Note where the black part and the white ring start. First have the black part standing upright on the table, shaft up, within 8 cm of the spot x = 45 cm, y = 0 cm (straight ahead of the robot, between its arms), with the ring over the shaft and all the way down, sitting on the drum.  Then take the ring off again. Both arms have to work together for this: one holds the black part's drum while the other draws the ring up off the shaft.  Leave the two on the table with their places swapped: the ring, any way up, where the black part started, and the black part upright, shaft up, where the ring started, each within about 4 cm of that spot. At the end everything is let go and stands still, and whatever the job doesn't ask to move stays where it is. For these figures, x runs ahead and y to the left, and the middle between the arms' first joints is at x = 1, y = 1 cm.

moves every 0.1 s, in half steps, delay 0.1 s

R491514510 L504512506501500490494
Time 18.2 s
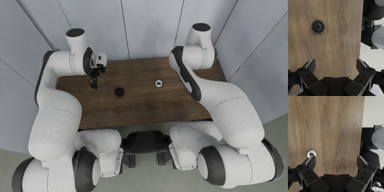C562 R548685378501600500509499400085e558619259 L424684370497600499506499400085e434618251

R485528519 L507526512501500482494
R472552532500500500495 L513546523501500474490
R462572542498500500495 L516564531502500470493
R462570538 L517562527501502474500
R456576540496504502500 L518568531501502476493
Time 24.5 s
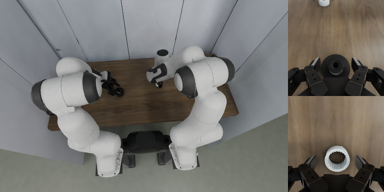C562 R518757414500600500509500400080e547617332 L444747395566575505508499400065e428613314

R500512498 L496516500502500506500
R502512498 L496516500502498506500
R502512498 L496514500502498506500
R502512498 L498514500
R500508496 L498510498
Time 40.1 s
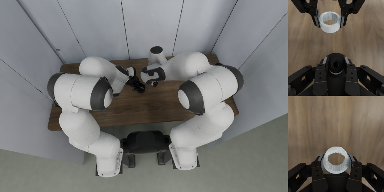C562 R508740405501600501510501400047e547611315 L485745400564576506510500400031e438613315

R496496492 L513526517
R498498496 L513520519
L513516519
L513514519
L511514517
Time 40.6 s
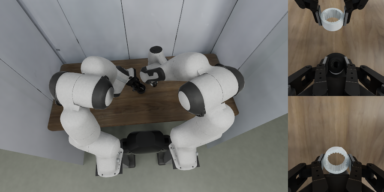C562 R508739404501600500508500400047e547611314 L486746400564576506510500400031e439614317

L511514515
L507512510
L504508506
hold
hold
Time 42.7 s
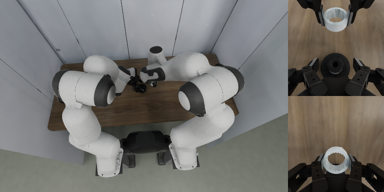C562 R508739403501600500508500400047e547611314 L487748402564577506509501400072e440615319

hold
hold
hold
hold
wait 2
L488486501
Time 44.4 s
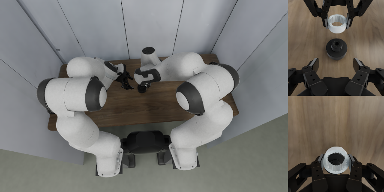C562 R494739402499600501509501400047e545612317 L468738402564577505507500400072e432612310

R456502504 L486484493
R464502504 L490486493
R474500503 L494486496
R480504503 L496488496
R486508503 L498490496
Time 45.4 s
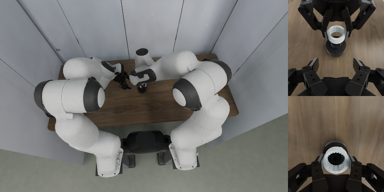C562 R487743402499600499508499400047e542613322 L466736401564577505508500400072e431611309

R490498505 L500496498
R492496506
R492496506
R492498504
R494500502
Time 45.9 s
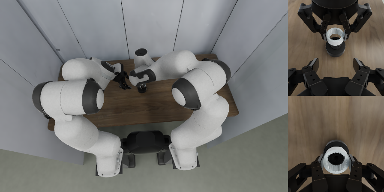C562 R486743402500600500508500400047e542614322 L466735401564577505508500400072e431611307

hold
hold
hold
hold
R504498498
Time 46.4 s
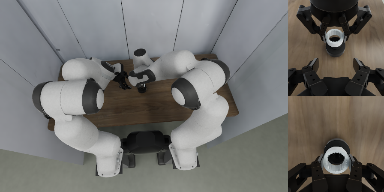C562 R485743402501600500508500400047e541614323 L466736401564577505508500400072e431611307

R504498500
R504498500
R504498498
R504498498
R500498498
R498498496
R498498498
R496500498
R496502498
R498502498
R498504498
R498506498
R498508498
R498510498
R496510498
R496512498
R496514500
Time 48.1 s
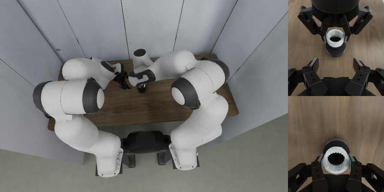C562 R486744402501600500508500400047e541614323 L466736401564577505508500400072e431611308

R496514500
R496518500
R494520502
R494524502
R494530502
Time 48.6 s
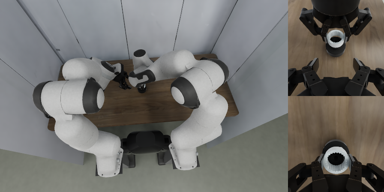C562 R486745402502600499508499400047e541614324 L466736401564577505508500400072e431611308

R494536500
R494542500
R494546498
R494550498
R496550496
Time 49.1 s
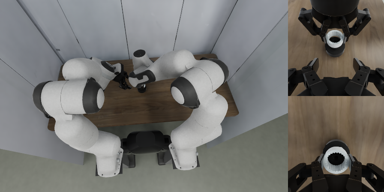C562 R486745403502600501508501400047e541614324 L466736401564577505508500400072e431611308

R496550496
R496550494
R496550494
R496550494
R496550494
R496550494
R496548494
R496548494
R496548494
R496548494
R496548494
R496548494
R500500500500500500490
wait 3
R498500498498500502490
R496498498
R496498498
R496498498
R494498498
R496498498
R496498498
R496498498
R496500498
R496500498
hold
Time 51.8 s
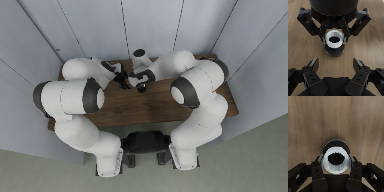C562 R485744403501600501507500400047e541614324 L466736401564577505508500400072e431611308

hold
hold
hold
hold
hold
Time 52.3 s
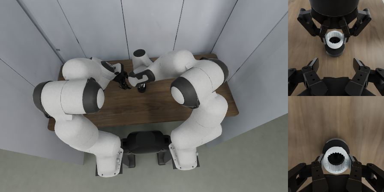C562 R485744403501600500508500400047e541614324 L466736401564577505508500400072e431611308

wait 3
R500504500
R500506500
R500508500
R500510500
R500510500
R500514502
R500516502
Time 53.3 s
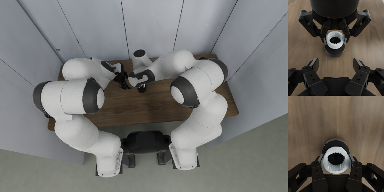C562 R485745402501600499508499400047e541615325 L466736401564577505508500400072e431611308

R500514504
R498510504
R498506506
R496504506
R496504508
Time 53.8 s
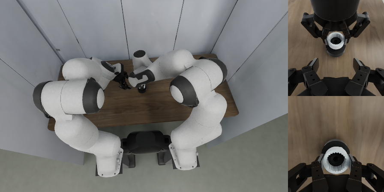C562 R485747402501600498508498400047e540615326 L466736401564577505508500400072e431611308

R498504508
R498504506
R500504504
hold
hold
hold
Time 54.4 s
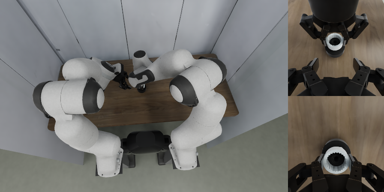C562 R485747403500600500508500400047e540615326 L466736401564577505508500400072e431611308

hold
hold
hold
hold
hold
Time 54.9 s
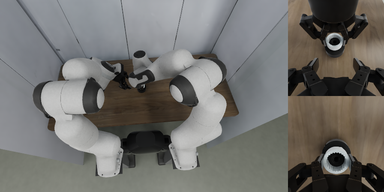C562 R485747403500600500509500400047e540615326 L466736401564577505508500400072e431611308

R502504498
R502510498
R502514498
R500518498
R500520498
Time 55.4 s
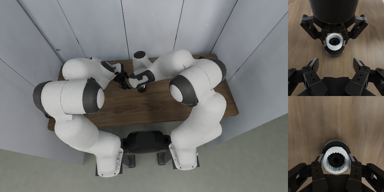C562 R485748403501600500508500400047e540615327 L466736401564577505508500400072e431611308

R500520498
R500514498
R498508500
R498504500
hold
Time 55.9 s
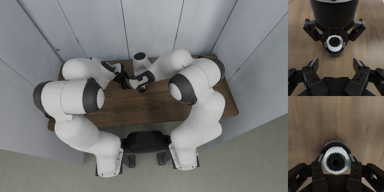C562 R485751403501600500508500400047e540616328 L466736401564577505508500400072e431611308

hold
R498502500498502500538
R498502500498502500538
R498500500498502500538
R498500500498500500530
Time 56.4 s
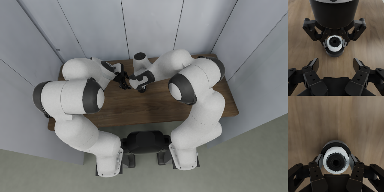C562 R485751403501600500508500400059e540616328 L466736401564577505508500400072e431611308

R498500500500500500522
R498498500500500500513
hold
hold
hold
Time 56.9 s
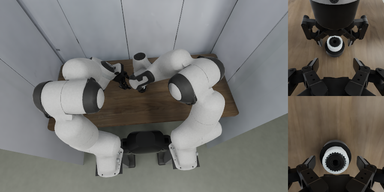C562 R485751403501600500508500400085e540616328 L466736401564577505508500400072e431611308

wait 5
R502500500497500518500
R506500500496500534500
R512500501495498550500
R526502499497498554500
R536500496499496556500 L508504500
R538496494503496556500 L516506501
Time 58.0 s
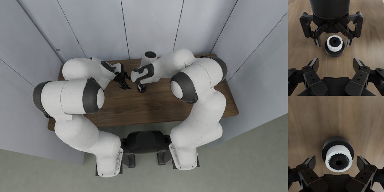C562 R484751404477597495506497400085e542616329 L466736401564577505508500400072e431611308

R537494492505496554500 L532514504
R537492492505496554500 L542520504
R531490488503496554500 L558534507
R525490489501496556500 L568544510
R517492491504496540500 L552540509
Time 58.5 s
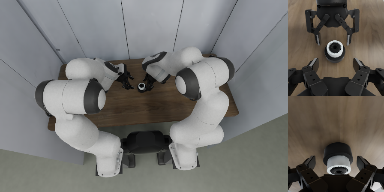C562 R490751404445583494506497400085e547616331 L472737401565576506509501400072e433611309

R500504492504496536500 L547544513
R487514489502498532500 L541542518
R479518489502498530500 L539540520
R476524493503498524500 L537538520
R476524499503498518500 L533536520
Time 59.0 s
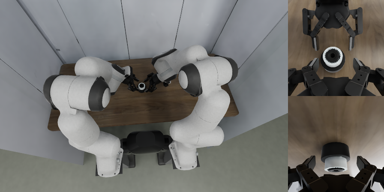C562 R490752403429570493507497400085e551618335 L481743401564576506509500400072e436613313

R476520505505498514500 L527530520
R478516507505500512500 L523528517
R480512507505500510500 L519522517
R482512505506500508500 L517522517
R484514505506500506500 L517522515
